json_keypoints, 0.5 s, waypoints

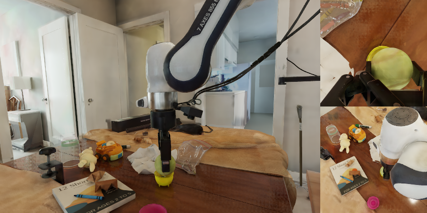R 490 151 66, -1 -1 -100, -63 78 0, 63. Camera 200 554 297, 60 -80 -11, -80 -60 -3
{"arm": {"points": [490.8, 151.6, 186.3, 515.7, 118.6, 66.2, 463.4, 183.0, 66.3]}}

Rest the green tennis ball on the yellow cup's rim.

{"arm": {"points": [497.8, 147.6, 174.5, 511.2, 131.3, 54.5, 483.8, 163.5, 54.5]}}
